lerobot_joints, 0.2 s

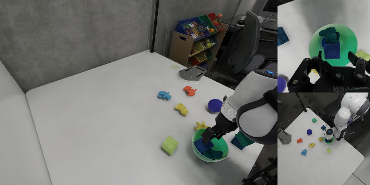R joints 5 24 10 -151 22 177 0, 405 103 103, 3 10 -99, 11 99 10, 76. Camera 283 534 641, 66 -36 -66, -46 -89 2
{"j1.pos": 4.8, "j2.pos": 23.9, "j3.pos": 10.3, "j4.pos": -151.1, "j5.pos": 21.9, "j6.pos": 177.4, "j7.pos": -0.4, "grip.pos": 87}

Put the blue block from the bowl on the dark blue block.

{"j1.pos": 4.4, "j2.pos": 23.6, "j3.pos": 10.4, "j4.pos": -151.2, "j5.pos": 22.4, "j6.pos": 177.5, "j7.pos": -1.4, "grip.pos": 87}
